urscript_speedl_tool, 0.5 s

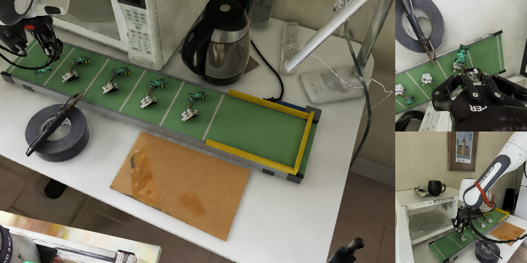R -387 691 674, -7 99 9, -72 -12 68, 33. Camera 818, 0 85 53, 100 0 0

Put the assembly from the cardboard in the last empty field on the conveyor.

speedl(in_tool([0.003, 0.111, 0.032, 0.02, -0.02, 0.03]), a=5)
rq_move(254)
